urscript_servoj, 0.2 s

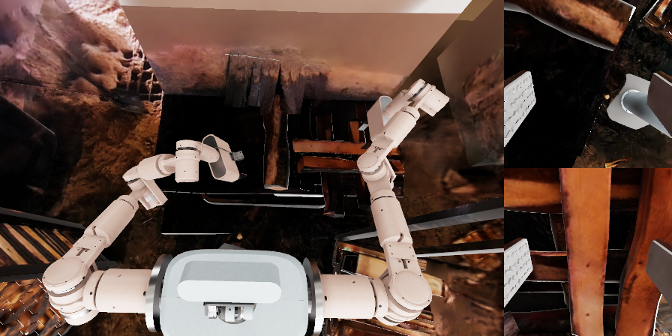R joints -24 86 143 -49 -43 106 50, 571 -492 213, -5 11 -99, -100 0 5, 82. L joints -140 -99 152 -108 -43 106 -20, 408 21 281, 16 -38 -91, -93 -37 0, 82. Camera 76 -30 1238, 32 0 -95, 2 -100 1
servoj([-0.4262, 1.4968, 2.4908, -0.8505, -0.7488, 1.8431, 0.8780]) # right
rq_move(0) # right
servoj([-2.4468, -1.7290, 2.6451, -1.8799, -0.7489, 1.8505, -0.3464]) # left
rq_move(2) # left

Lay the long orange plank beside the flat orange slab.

halt
